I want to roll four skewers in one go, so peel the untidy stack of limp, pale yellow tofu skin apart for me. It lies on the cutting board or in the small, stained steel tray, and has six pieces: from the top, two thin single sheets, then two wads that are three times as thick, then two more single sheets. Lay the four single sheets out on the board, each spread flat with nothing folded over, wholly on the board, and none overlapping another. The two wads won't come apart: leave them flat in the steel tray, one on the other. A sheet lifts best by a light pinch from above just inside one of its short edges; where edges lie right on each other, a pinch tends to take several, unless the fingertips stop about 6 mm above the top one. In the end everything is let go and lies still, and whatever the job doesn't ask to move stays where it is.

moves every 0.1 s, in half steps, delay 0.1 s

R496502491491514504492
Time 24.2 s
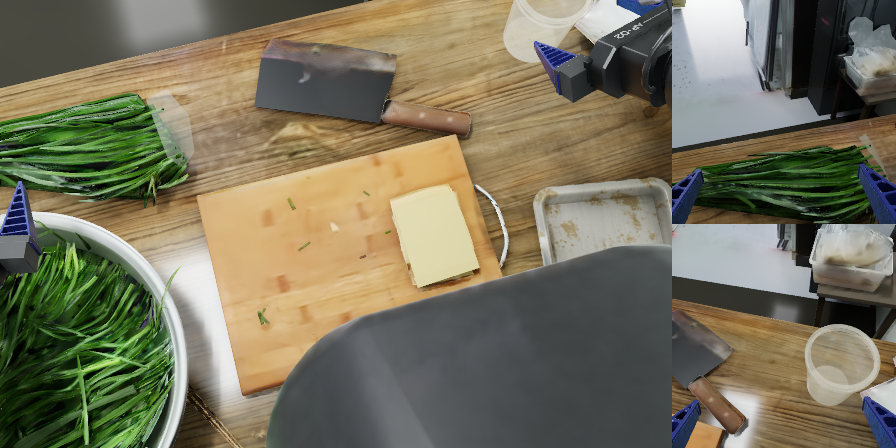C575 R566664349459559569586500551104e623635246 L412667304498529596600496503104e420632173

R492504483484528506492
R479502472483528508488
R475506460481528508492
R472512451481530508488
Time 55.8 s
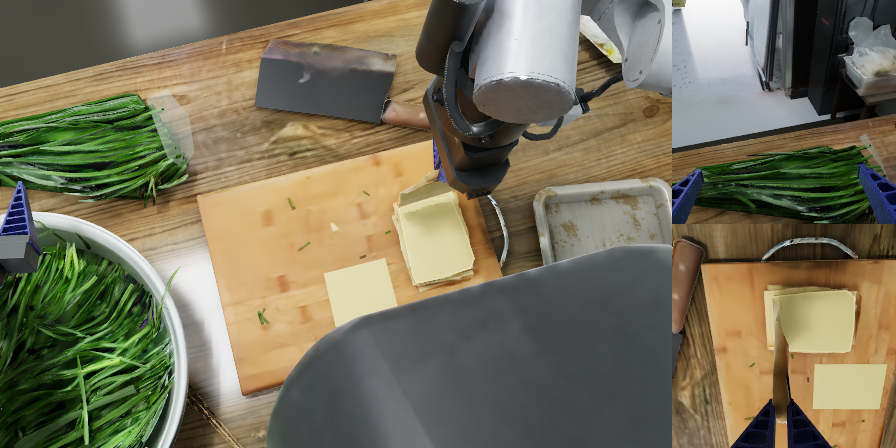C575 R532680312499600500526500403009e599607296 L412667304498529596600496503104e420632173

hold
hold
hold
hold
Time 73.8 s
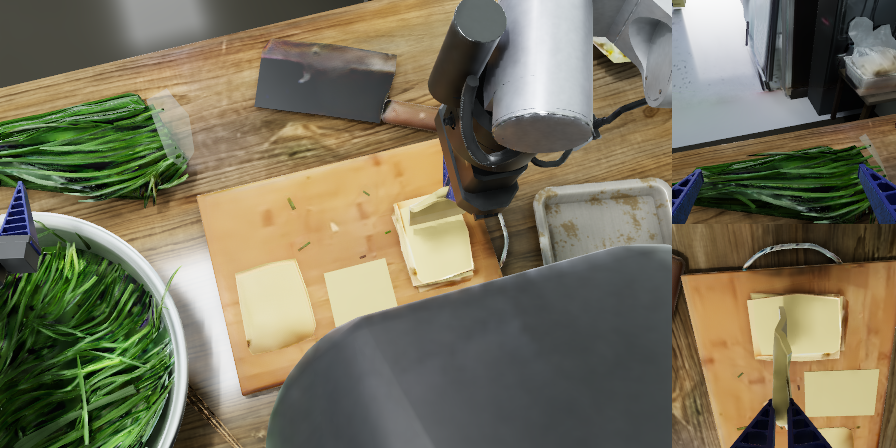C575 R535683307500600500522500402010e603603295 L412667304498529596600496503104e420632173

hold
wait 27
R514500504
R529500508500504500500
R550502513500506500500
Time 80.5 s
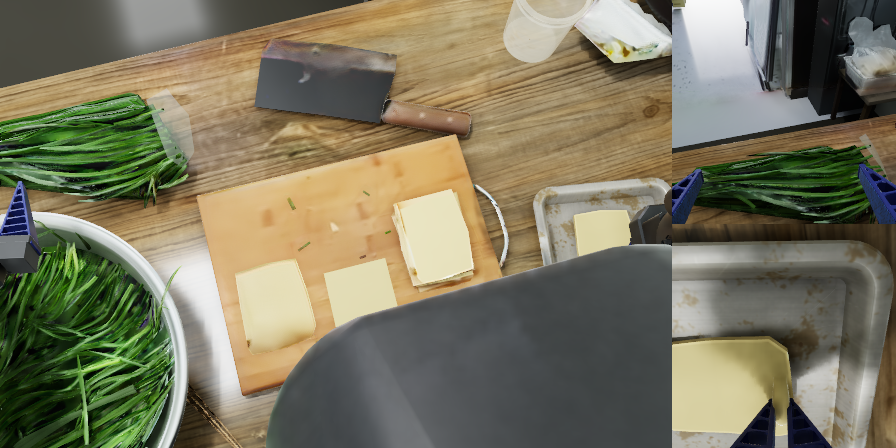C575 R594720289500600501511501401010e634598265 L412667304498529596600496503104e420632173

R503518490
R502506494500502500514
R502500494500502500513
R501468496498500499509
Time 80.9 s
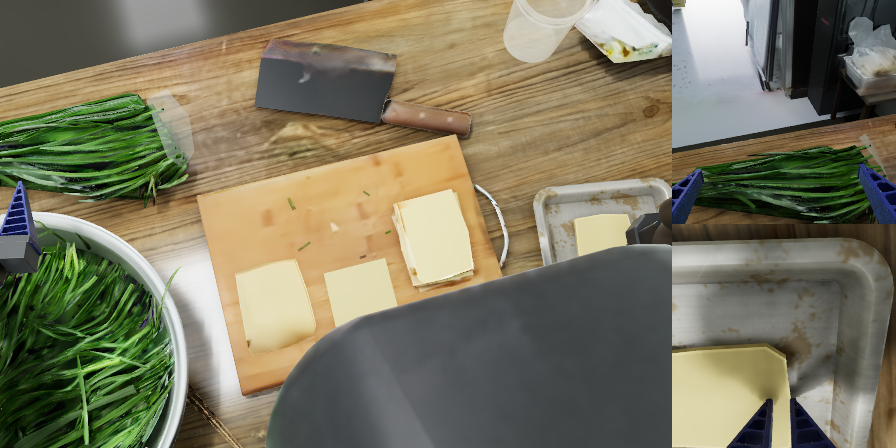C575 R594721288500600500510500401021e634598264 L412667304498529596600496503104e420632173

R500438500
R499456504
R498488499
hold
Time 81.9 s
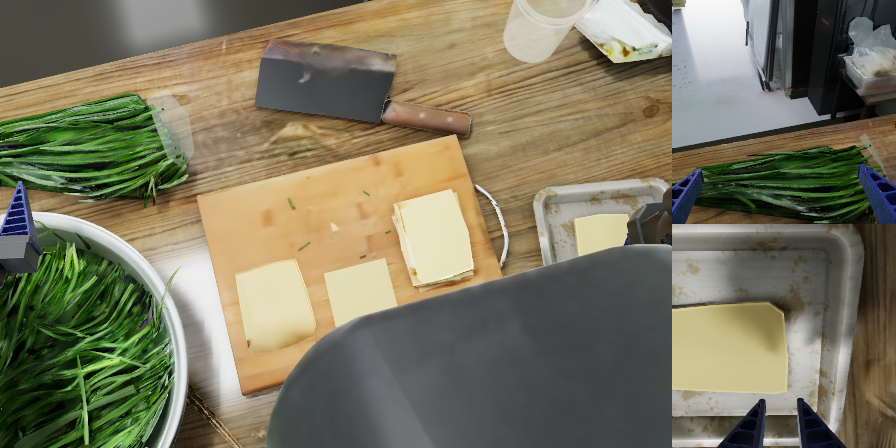C575 R587709288501600499513499401022e633595266 L412667304498529596600496503104e420632173

R424486507501494502500
R425492509502494501500
R423496509500494500500
R426498507499494502500
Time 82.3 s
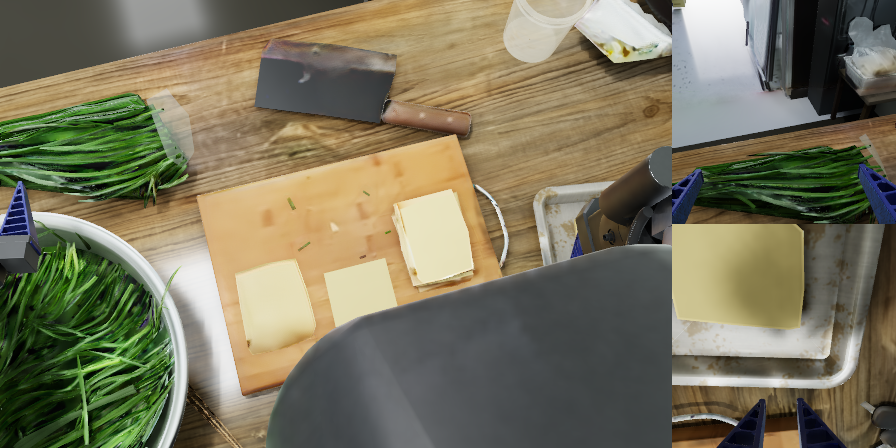C575 R572708289500600499517499401022e629604271 L412667304498529596600496503104e420632173

R430498508501494502500
R430500508502494501500e461560523
R430500508e455560523
R428500508500496500500
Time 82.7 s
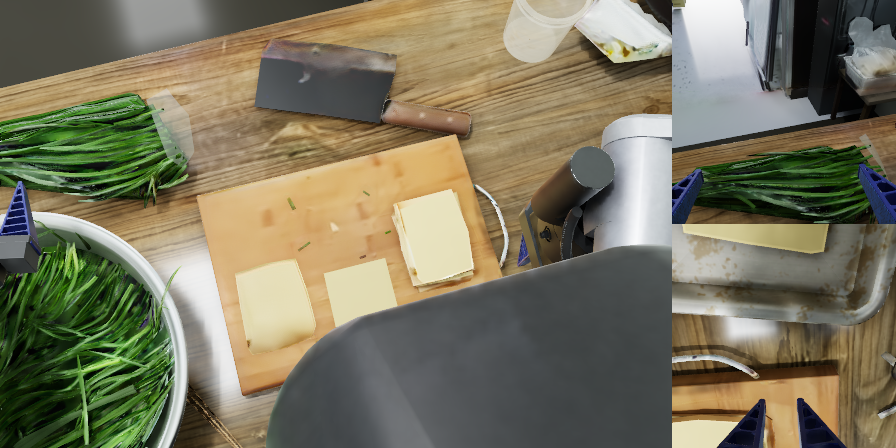C575 R557708290500600500521500402022e621615277 L412667304498529596600496503104e420632173

R430500508500494500500
R436500508500494500500
R461500506
R472510505502496501500
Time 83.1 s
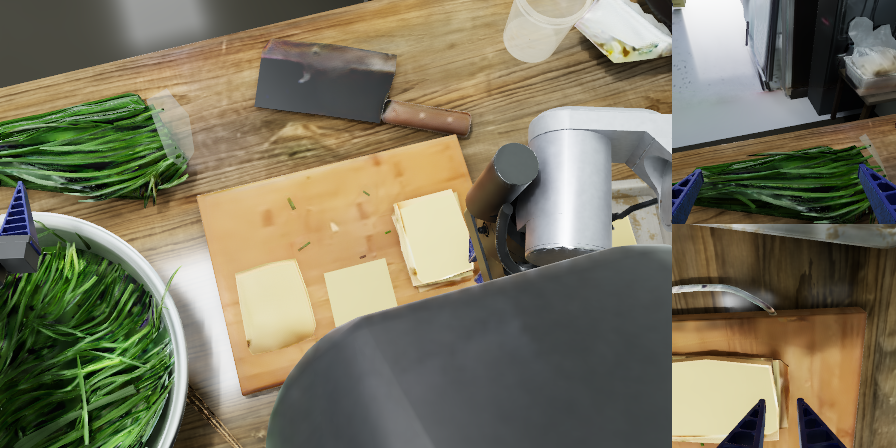C575 R544708291499600499524499403022e611622281 L412667304498529596600496503104e420632173

R474518504
R475518502500496500500
R481516503
R487510503
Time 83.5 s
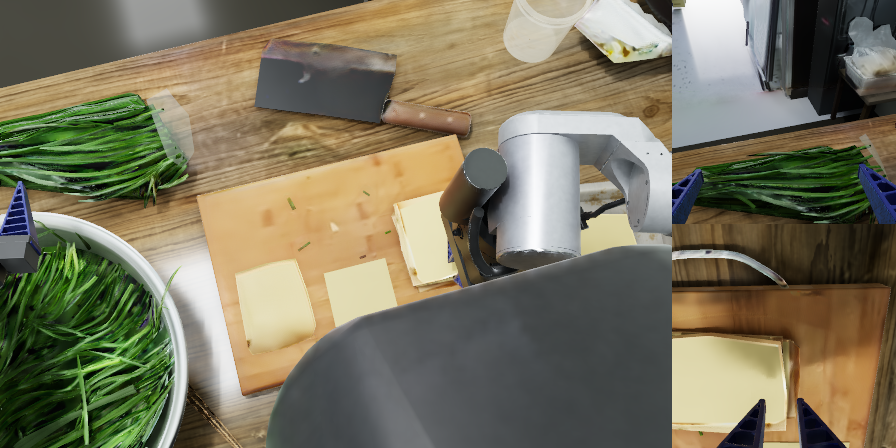C575 R540711291499600500527500404022e607625282 L412667304498529596600496503104e420632173

R495510503
R499514502
R500514500
R501514498
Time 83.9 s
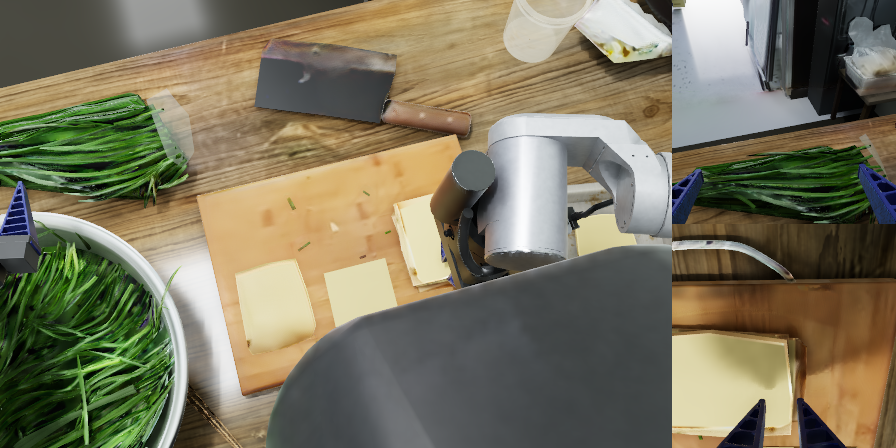C575 R539713292499600500527500404022e606627282 L412667304498529596600496503104e420632173

R500514500
R500514500
R500508500e498512491
R500504500e498510493
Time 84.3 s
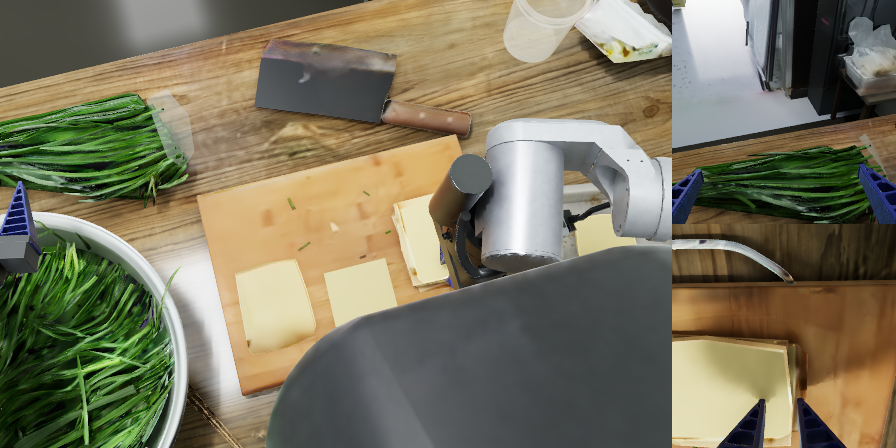C575 R539715292500600500527500404022e605628282 L412667304498529596600496503104e420632173

hold
hold
hold
R499500502500500500494
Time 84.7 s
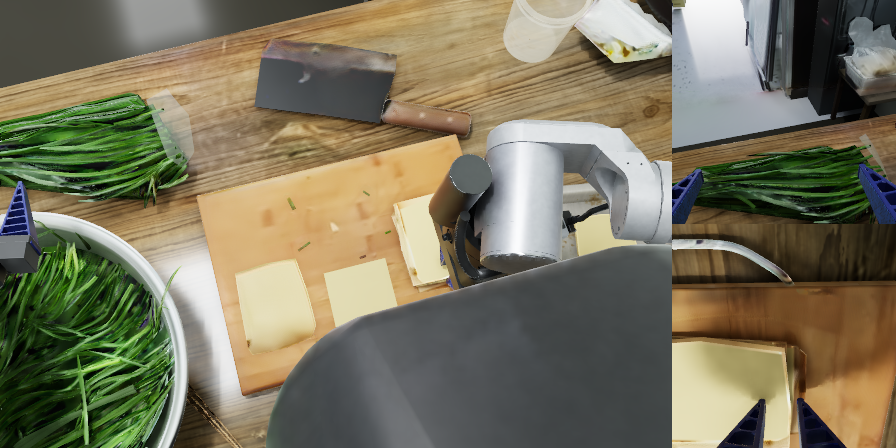C575 R539715292500600500527500404022e605629281 L412667304498529596600496503104e420632173

R500500500500500500494
R500500500500500500489
R500500500500500500491
R500500500500500500493
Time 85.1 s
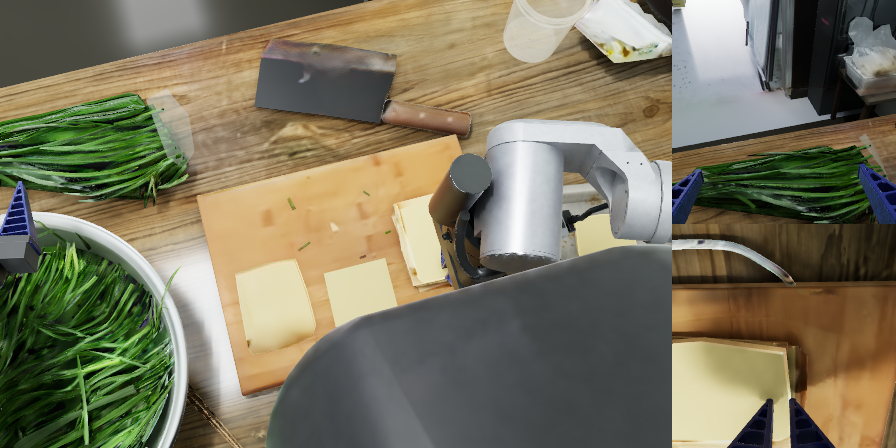C575 R539715292500600500527500404010e605629281 L412667304498529596600496503104e420632173

R500500500500500500495
R500500500500500500495
R500500500500500500495
R499472504500500500504
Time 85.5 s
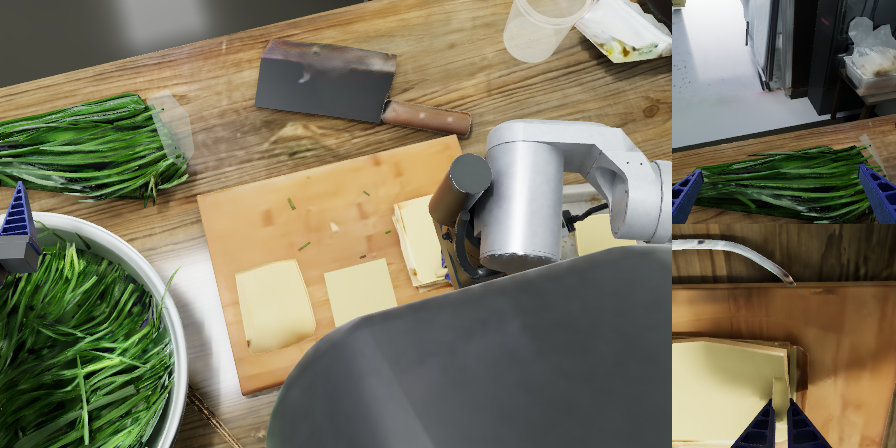C575 R539715292500600500527500404009e605628282 L412667304498529596600496503104e420632173

R498442508
R491424527
R488420536
R485424550
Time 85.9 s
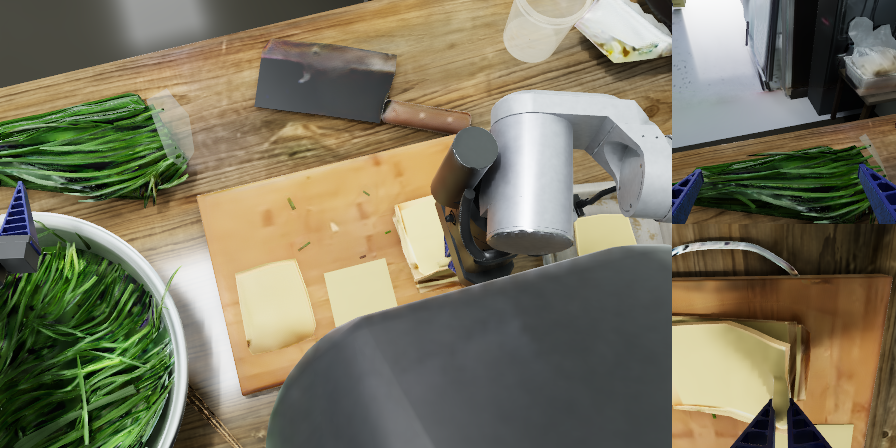C575 R538702295500600499526499404009e605623285 L412667304498529596600496503104e420632173

R483432556
R486446552
R490456547
R491464533
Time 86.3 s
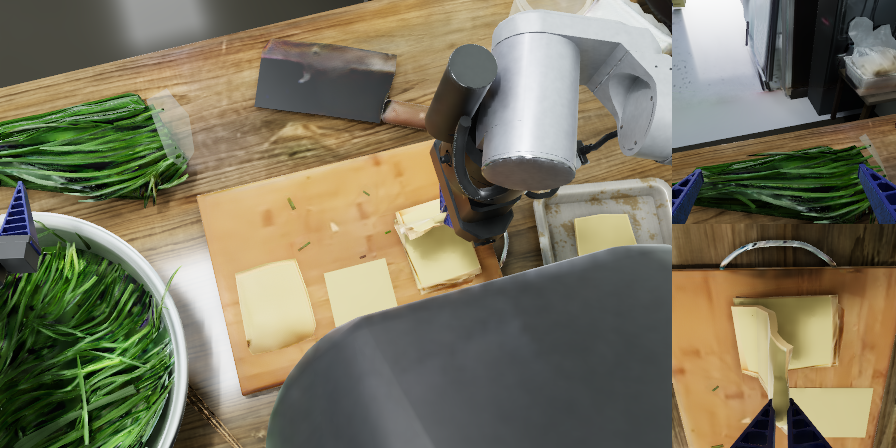C575 R535690305500600499527499404009e602618290 L412667304498529596600496503104e420632173

R493466525
R496464515
R497460512
R498474506
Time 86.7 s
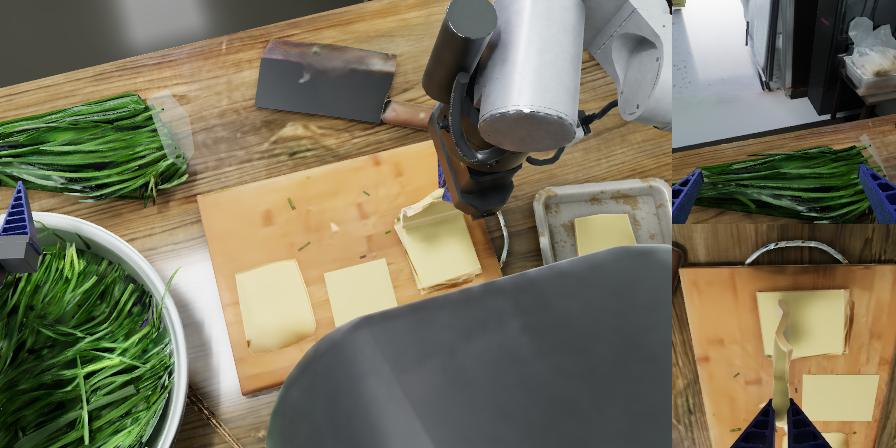C575 R534683308500600499527499404009e601614293 L412667304498529596600496503104e420632173

R499492504e500484506
Re501486504
hold
hold
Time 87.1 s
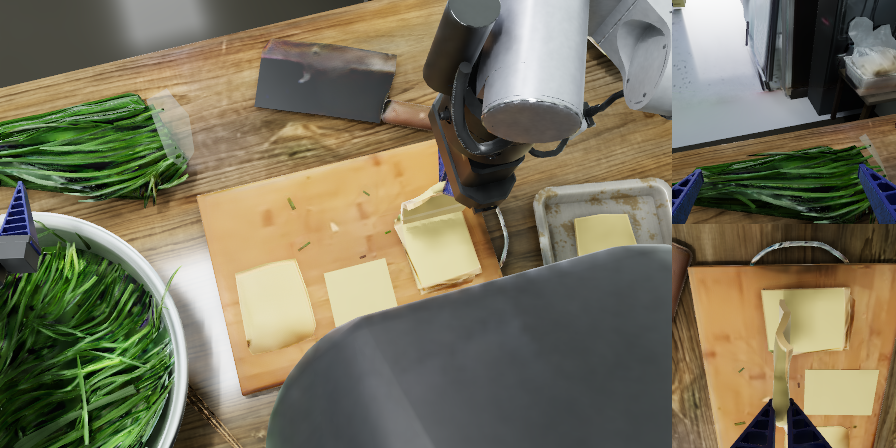C575 R534682308500600500527500404009e601612294 L412667304498529596600496503104e420632173

hold
hold
hold
hold
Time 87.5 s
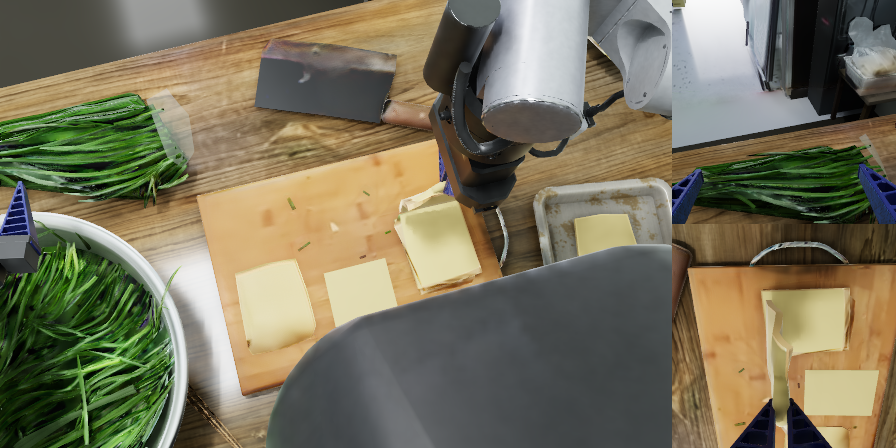C575 R534682309500600500527500404009e601612294 L412667304498529596600496503104e420632173

hold
hold
hold
hold
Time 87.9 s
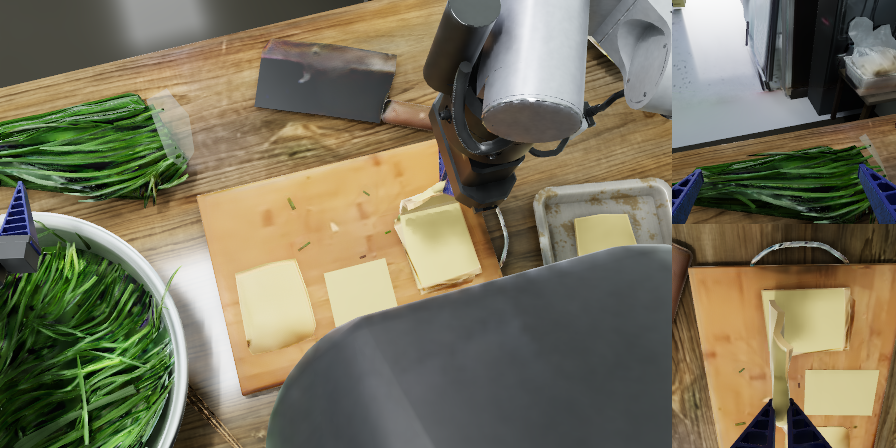C575 R534682309500600500527500404009e601612294 L412667304498529596600496503104e420632173

hold
hold
hold
hold
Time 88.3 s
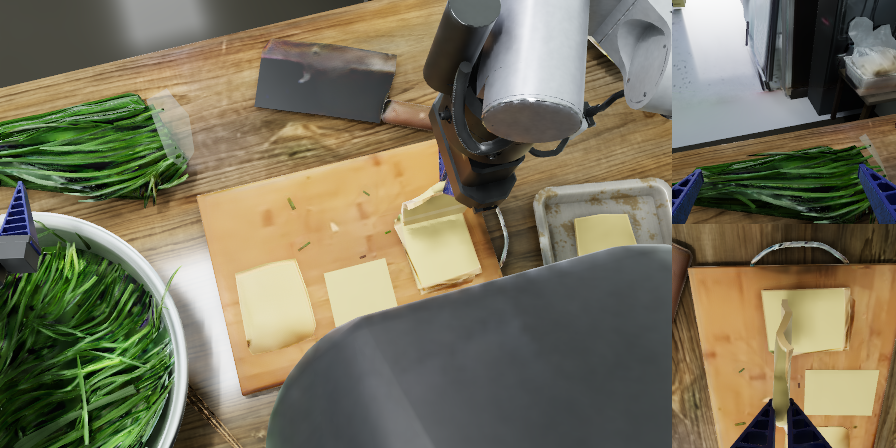C575 R534682309500600500527500404009e601612294 L412667304498529596600496503104e420632173

hold
hold
hold
hold
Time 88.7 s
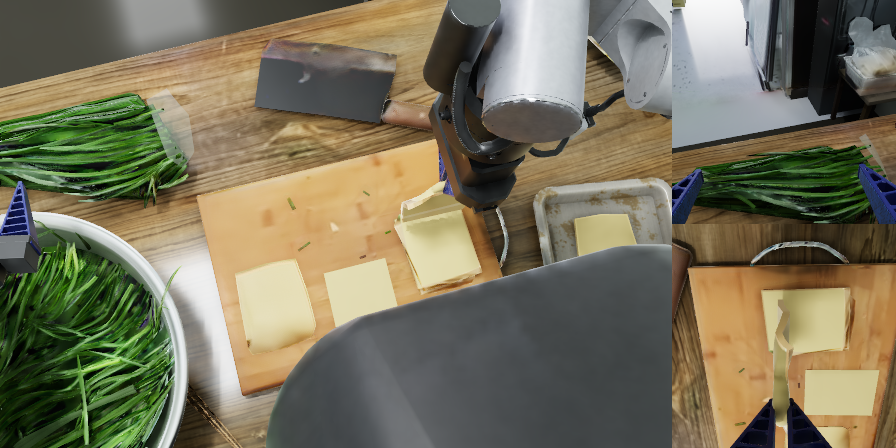C575 R534682309500600500527500404009e601612294 L412667304498529596600496503104e420632173

hold
hold
hold
hold
